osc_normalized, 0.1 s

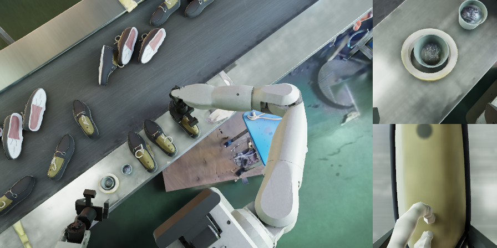R 527 -273 64, -16 0 -99, 1 100 -1, 59. L 433 266 139, 41 -42 -81, -71 -71 0, 89. Camera 158 -1 1404, 24 -19 -95, -62 -79 0

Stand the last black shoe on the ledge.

[0.003, -0.002, -0.001, 0.000, 0.000, 0.000, 0.57, 0.000, 0.000, 0.000, 0.000, 0.000, 0.000, -1.00]
